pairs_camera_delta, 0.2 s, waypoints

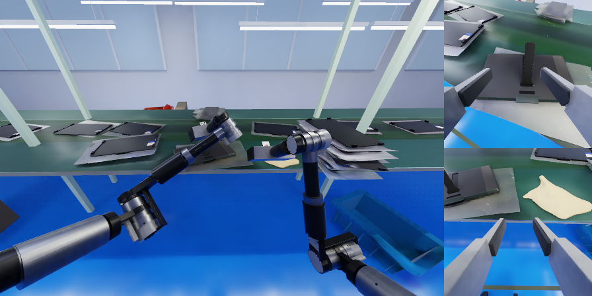R 171 43 670, -4 18 98, 100 -2 5, 35. L -100 -53 753, -34 15 93, 90 -24 37, 62. Base. Camera 510, 0 -85 -53

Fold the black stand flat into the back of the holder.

R: position x=+1 y=+0 z=-1 rotation rx=-0.2 ry=+0.8 rz=+0.1 | L: position x=+0 y=+1 z=+0 rotation rx=+0.0 ry=+0.0 rz=-0.1 grip=-1 | base forward=+5 left=-8 turn_left=+0.0
